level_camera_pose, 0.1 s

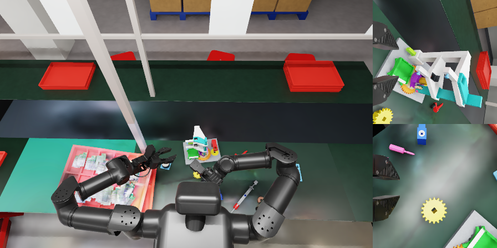R 72 1223 339, -16 99 6, 67 6 74, 28. L -111 1146 514, 67 53 52, 62 0 -79, 45. Camera 1319, -2 85 53, 100 2 0
R518806335484599506567506574028 L472786379567553552562500421045

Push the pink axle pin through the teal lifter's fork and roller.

R515807328487599504570506571029 L472787379567553552562500421046
